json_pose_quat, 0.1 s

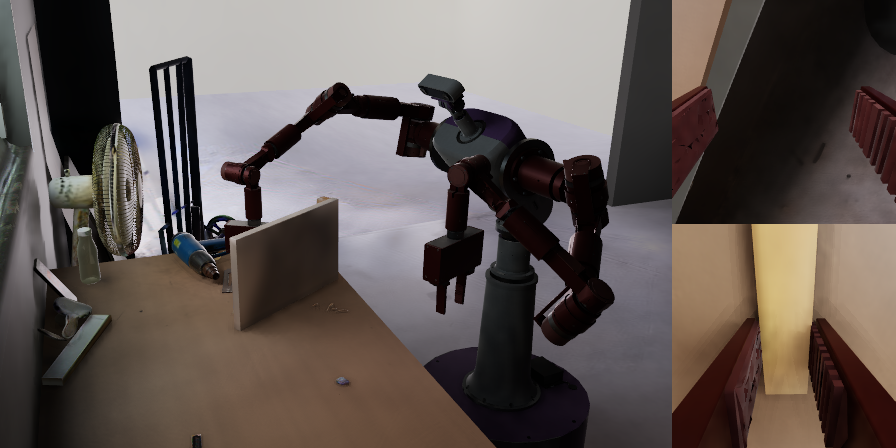R 775 -173 12, 0 1 -100, 78 -63 -1, 20. L 522 397 129, 1 -1 -100, -94 -34 -1, 61. Base. Camera 1377 1550 832, -42 -84 -34, -90 44 0
{"right": {"position": [0.775, -0.173, 0.012], "rotation": [0.005, -0.902, -0.432, 0.000], "gripper": 0.020}, "left": {"position": [0.522, 0.397, 0.129], "rotation": [0.001, -0.817, 0.576, -0.005], "gripper": 0.061}, "base": [0.000, 0.000, 0.000]}

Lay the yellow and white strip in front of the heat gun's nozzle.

{"right": {"position": [0.777, -0.174, 0.013], "rotation": [0.004, -0.903, -0.430, -0.003], "gripper": 0.040}, "left": {"rotation": [0.001, -0.817, 0.577, -0.005], "gripper": 0.060}}
